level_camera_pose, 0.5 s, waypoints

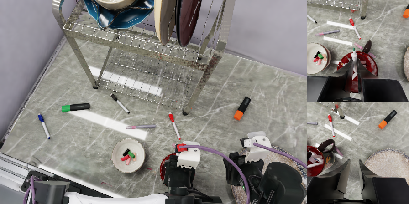R 231 603 41, -10 65 75, 99 -2 14, 26. L 75 636 38, 10 60 79, 99 0 -12, 11. Camera 760, 0 94 34, 100 0 0
R558651260490565575599498514026 L519659259510560579599500488011

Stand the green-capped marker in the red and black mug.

R558650261490565575599499515026 L519664258508558581599501489000
